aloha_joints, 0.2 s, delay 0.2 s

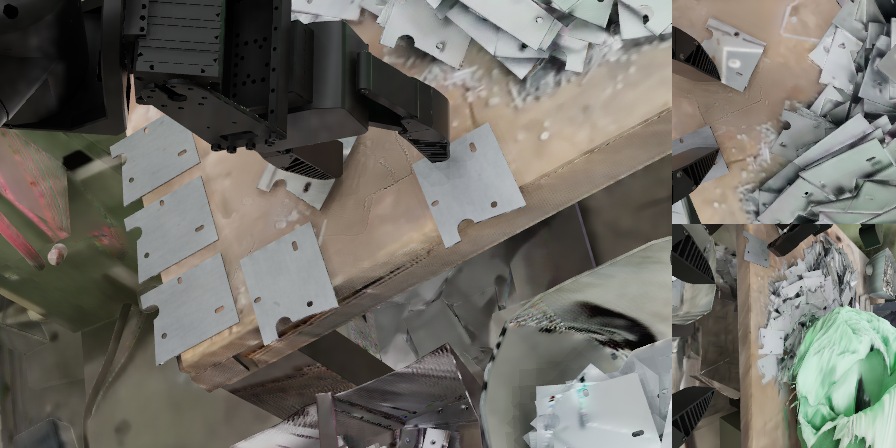R joints 22 -15 -15 -159 -40 78 -15, 374 -235 117, 81 11 -58, 13 -99 0, 94. L joints -82 8 -94 -48 142 56 56, 531 9 15, 12 -4 -99, -23 -97 2, 67. Camera 72 -243 702, 49 34 -80, -12 -88 -45
[-1.437, 0.136, -1.643, -0.840, 2.472, 0.976, 0.974, 0.71, 0.383, -0.264, -0.254, -2.783, -0.697, 1.367, -0.258, 1.00]

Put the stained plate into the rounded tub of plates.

[-1.535, 0.051, -1.762, -0.652, 2.106, 1.207, 0.459, 0.72, 0.383, -0.264, -0.254, -2.783, -0.697, 1.367, -0.258, 1.00]
